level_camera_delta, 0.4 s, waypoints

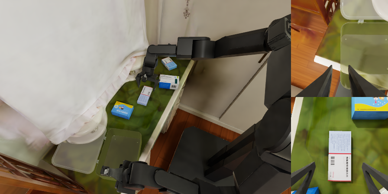R 6 741 610, -15 89 -44, -95 0 32, 95. L -101 686 97, -49 87 6, 14 1 99, 33. Camera 809, 0 81 59, 100 0 0

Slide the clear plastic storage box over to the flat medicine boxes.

R493548484500500500501 L490543504500501500501
